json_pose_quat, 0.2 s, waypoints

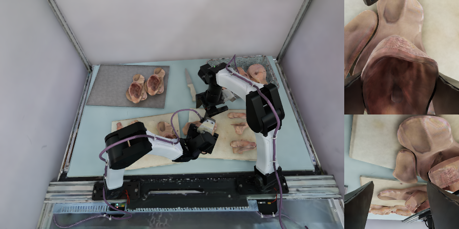R 329 -90 88, -6 6 -100, -94 -34 3, 76. L 221 -83 28, 73 -38 -56, -48 -88 -3, 76. Camera -200 16 931, 53 4 -85, -2 -100 -6
{"right": {"position": [0.329, -0.090, 0.088], "rotation": [0.009, -0.819, 0.573, 0.042], "gripper": 0.076}, "left": {"position": [0.221, -0.083, 0.028], "rotation": [0.105, 0.855, -0.225, 0.456], "gripper": 0.076}}

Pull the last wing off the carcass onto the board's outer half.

{"right": {"position": [0.315, -0.064, 0.082], "rotation": [-0.019, -0.822, 0.569, 0.030]}, "left": {"position": [0.210, -0.084, 0.020], "rotation": [0.108, 0.861, -0.238, 0.437], "gripper": 0.054}}
